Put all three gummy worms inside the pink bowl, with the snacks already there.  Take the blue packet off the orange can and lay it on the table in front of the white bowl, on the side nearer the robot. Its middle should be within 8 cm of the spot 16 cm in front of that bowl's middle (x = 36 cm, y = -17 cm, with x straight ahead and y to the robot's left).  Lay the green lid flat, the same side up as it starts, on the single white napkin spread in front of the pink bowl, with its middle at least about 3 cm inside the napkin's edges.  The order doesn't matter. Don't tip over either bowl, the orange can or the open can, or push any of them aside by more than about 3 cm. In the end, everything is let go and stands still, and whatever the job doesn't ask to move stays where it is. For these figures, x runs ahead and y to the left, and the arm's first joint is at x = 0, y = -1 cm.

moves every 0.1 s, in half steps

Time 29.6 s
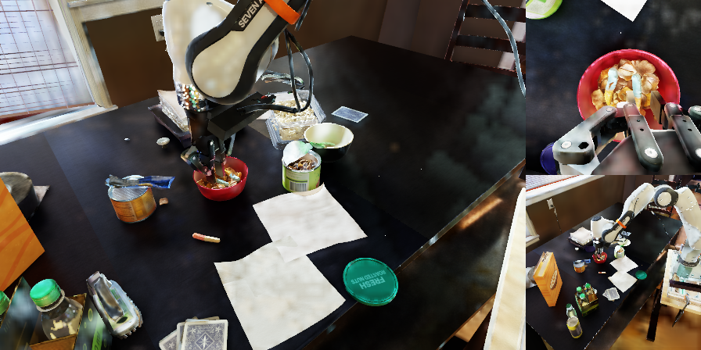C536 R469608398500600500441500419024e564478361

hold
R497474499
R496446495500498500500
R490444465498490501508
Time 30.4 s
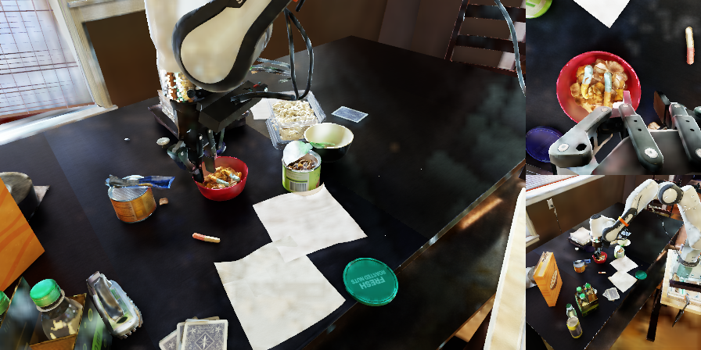C536 R466599386500600500450500414032e565474357

R482528412499470498500
R484526437500476500500
R481524450501480502500
R478524459499482503500
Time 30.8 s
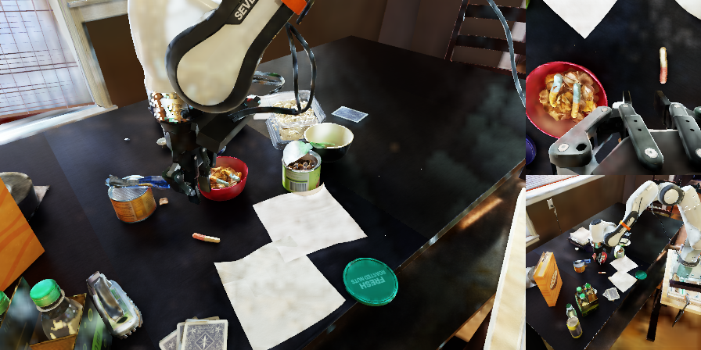C536 R465602376502600500459501409032e564473354

R475524463499482503500
R474524465500484504500
R474524470500486504500
R476522473500488504500
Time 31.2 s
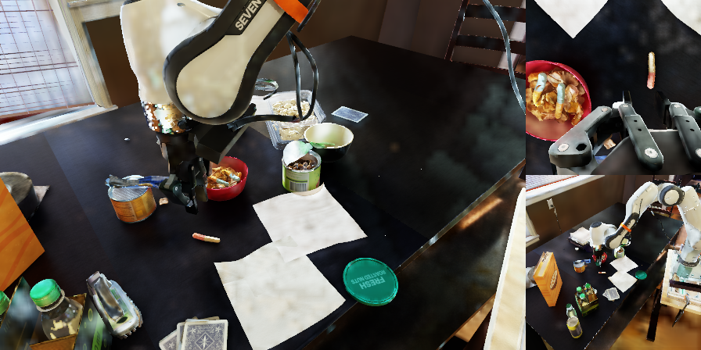C536 R464603371502600501464501407032e563474353

R475522478499488503500
R476520480499490503500
R474520481497490503500
R474520481498490505500
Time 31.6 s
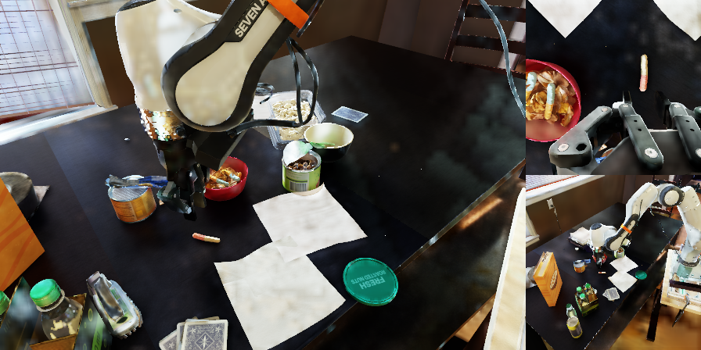C536 R464604368502600501467501405032e562474352

R477518486498492505500
R476518491500494504500
R480516493499494503500
R481514495499496503500
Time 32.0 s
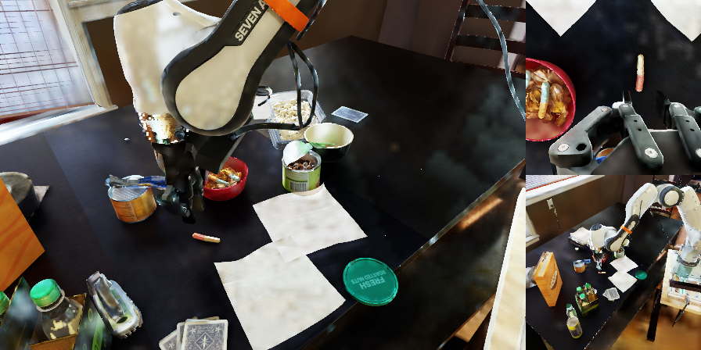C536 R463605366502600501469501405032e561474352

R480514498
R480514498
R480514500
R483510501
R486506504
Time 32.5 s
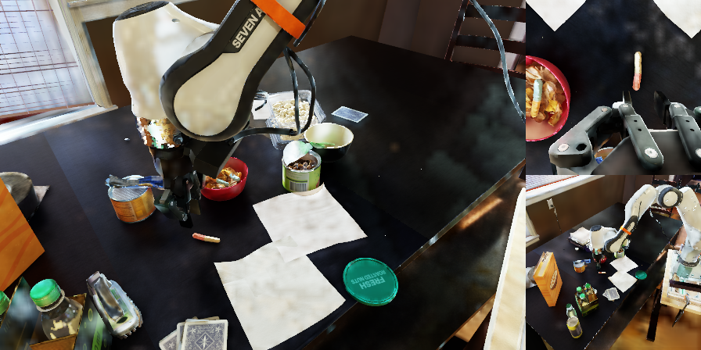C536 R462606366501600500470500405032e560476352

R491502504
R497498503
hold
R503498501
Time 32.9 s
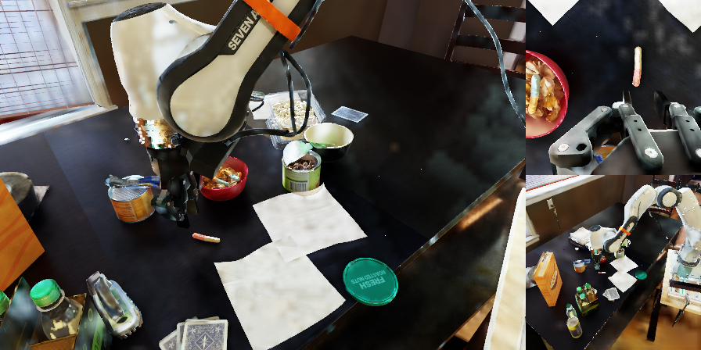C536 R460607366500600500470500405032e560477353

R504498500
R504498500
R504498500
R504498500
R504498500
R504496500
R504496498
R512514497
R519530494
R519530494
R521538493
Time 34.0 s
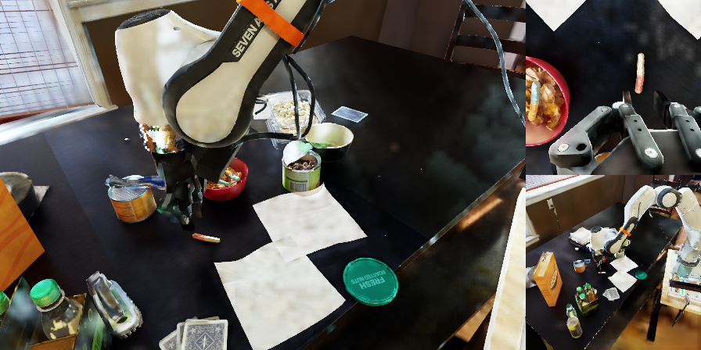C536 R463609366501600500471501404032e560477353

R518538492
R516538491
R514536492
R511532491
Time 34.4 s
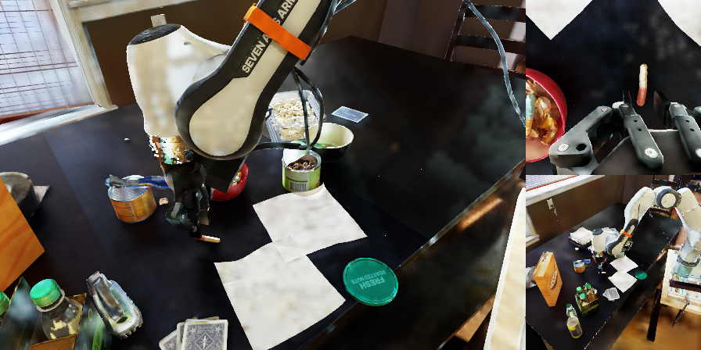C536 R465614366501600500472501404032e559478353

R509528492
R508526492
R508526492
R508524492499506503500
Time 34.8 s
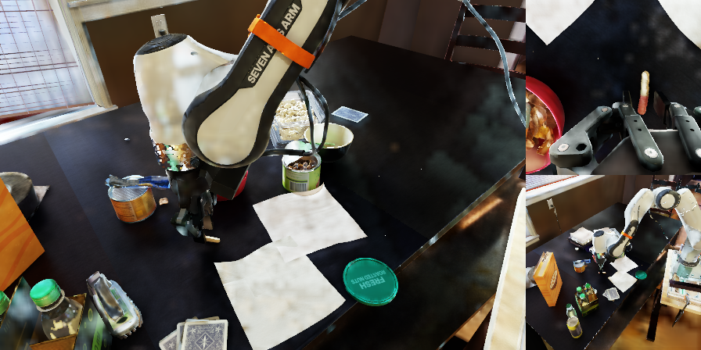C536 R466616365501600500472500404032e559478353

R506520493499506503500
R504514494499506503500
R499510494501506502500
R499508494501506502500
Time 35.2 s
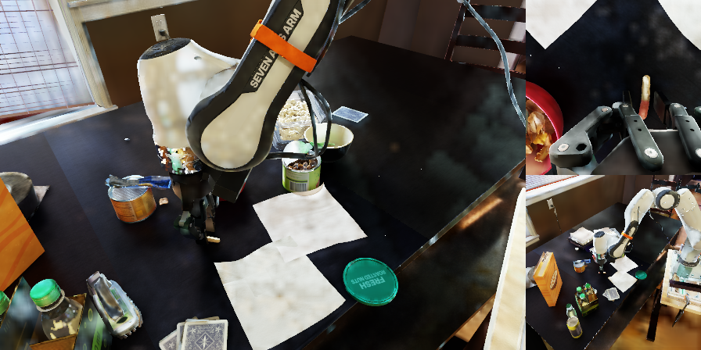C536 R467618365501600500472500404032e558479353

R499508494501506502500
R499508494499506503500
R500508496
R501506497
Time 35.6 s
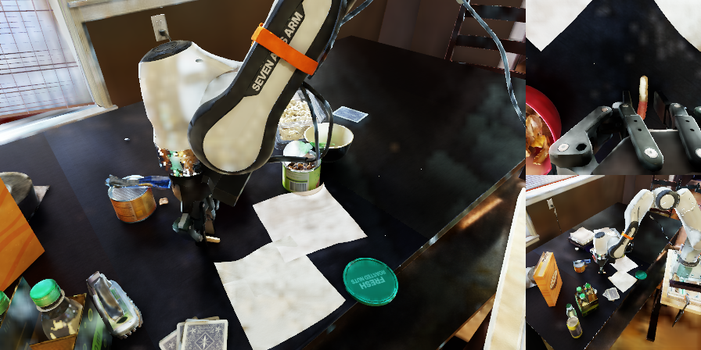C536 R467618364501600500470500405032e558479353

hold
hold
hold
hold
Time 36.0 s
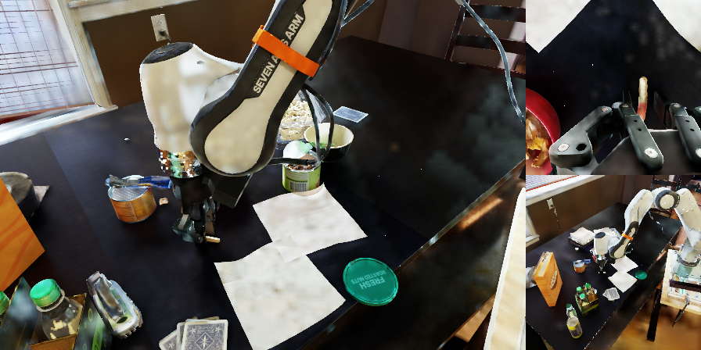C536 R467619364500600500469500405032e558479353

R501498502500500500468
R500498500500498500468
R500500500500498500471
R502500499500500500481
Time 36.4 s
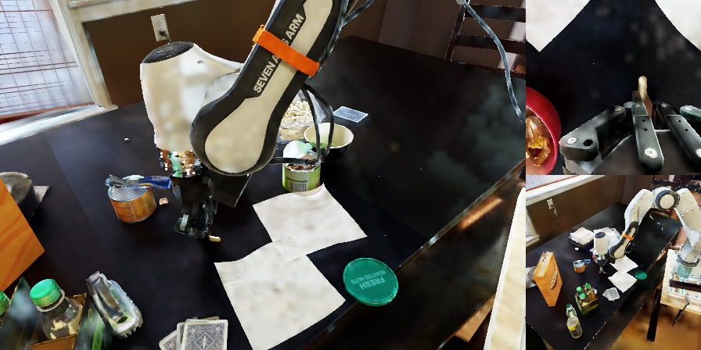C536 R467619364500600500469500405009e558479353

R502500499500500500491
R502500499500500500492
R502500499500500500492
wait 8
R502472499
R503444501
R505406526500508500492
R509376553499518498492
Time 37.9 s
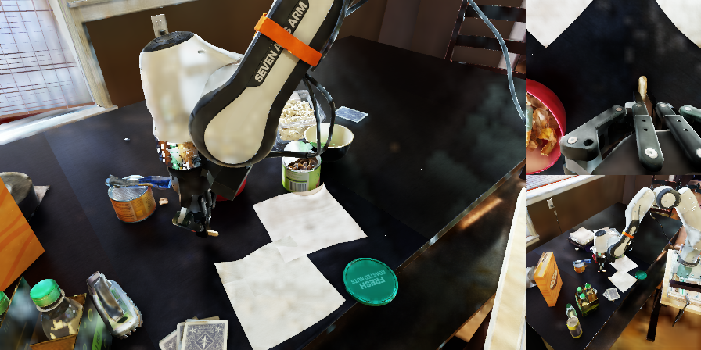C536 R466613366499600500468500405008e560477354

R517390575499522498492
R521416585498524496492
R521446585497522497492
R514472559496516495492
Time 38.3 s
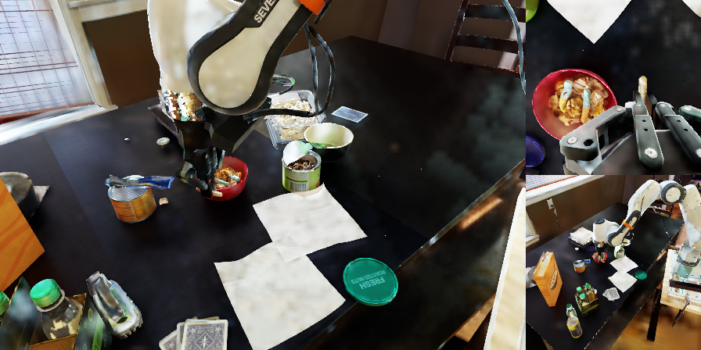C536 R469602380499600502457501410008e567471354

R509482561497516497492
R505486567497516497492
R501484574497518497492
R498486566495516498492
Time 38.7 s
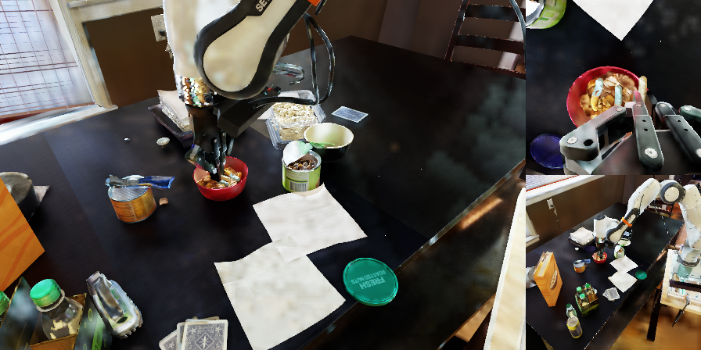C536 R472601391499600502449502414008e568471357

R492500553495514498492
R488514538495510498492
R485524526495508498492
R485526520495508498492
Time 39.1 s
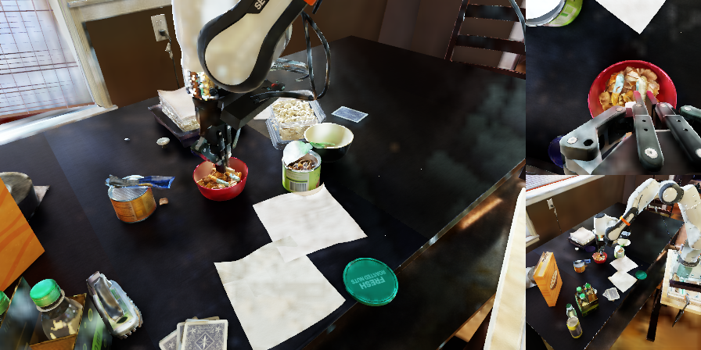C536 R474602397500600502445502416008e568473359

R482522519495508498492
R481516517496506500492
R479512518496506500492
R480512515496506502492
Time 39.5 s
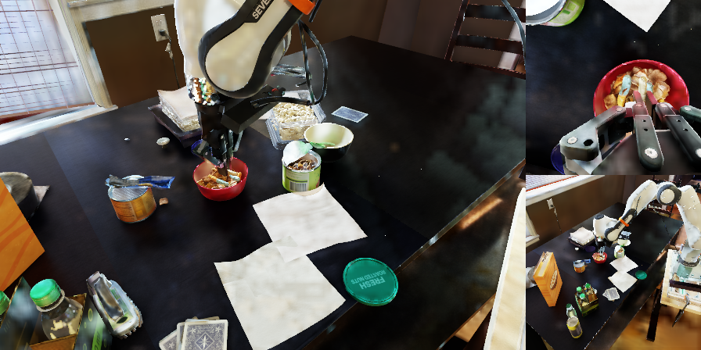C536 R474605399500600502444502418008e567475360

R480512515496506502492
R480510513496506502492
R479506511496504502492
R477502508
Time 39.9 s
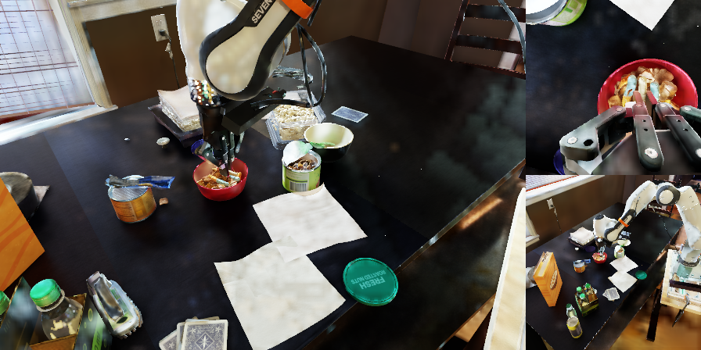C536 R475607401501600501442502418008e566476361

R476500506
R477498503
R479498502
R481498502
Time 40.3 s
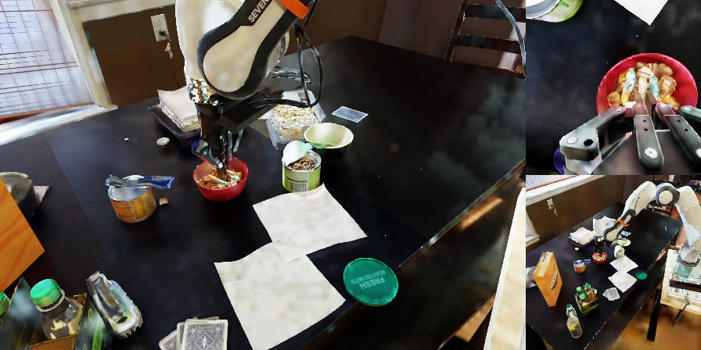C536 R473607401500600501441500419008e566477362

R487500501
R495500498
hold
R504500498
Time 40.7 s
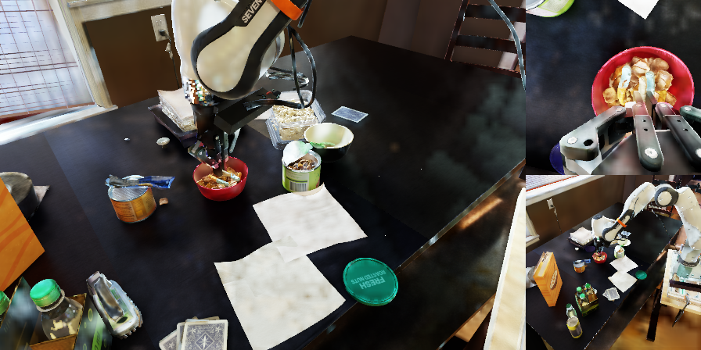C536 R471607401500600500441500419008e565478362

R504498500
R505498502
R504498500
hold
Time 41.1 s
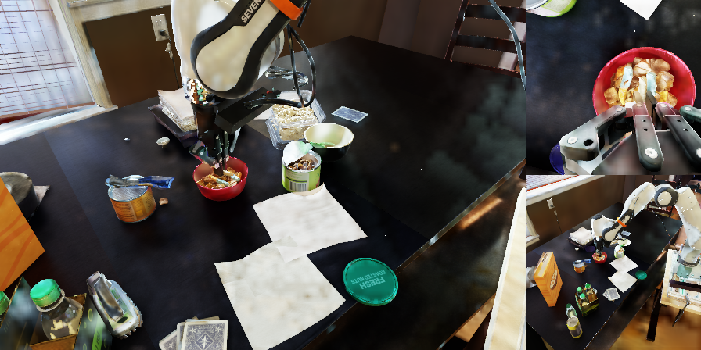C536 R472607401500600500442500419008e565478362

hold
hold
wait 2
R502498499500502500516
R502498499500502500516
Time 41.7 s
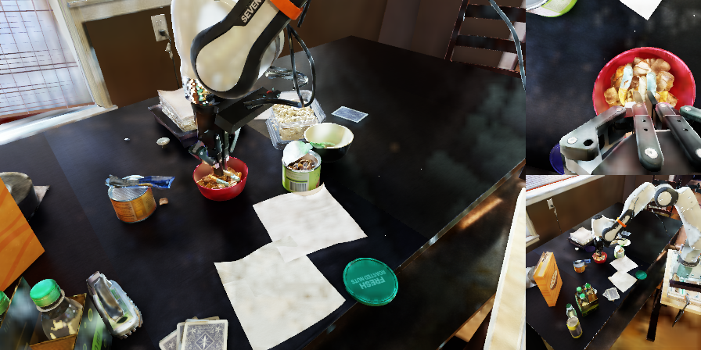C536 R472607401500600500441500419013e565478362

R502498499500500500516
R502498499500500500506
hold
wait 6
R497472497501496502500
